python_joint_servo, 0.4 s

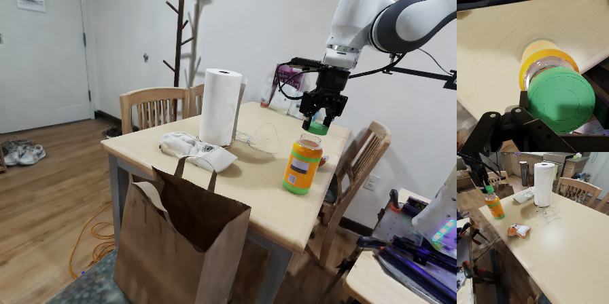R joints 42 -21 -19 -150 -9 130 -127, 377 154 211, 1 0 -100, -39 -92 0, 70. Camera 128 815 390, 59 -69 -42, -70 -69 16
arm.servo_j([0.728, -0.363, -0.340, -2.613, -0.151, 2.275, -2.220])
arm.gripper.move(0.070)

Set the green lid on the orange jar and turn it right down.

arm.servo_j([0.741, -0.278, -0.357, -2.635, -0.128, 2.366, -2.240])
arm.gripper.move(0.030)
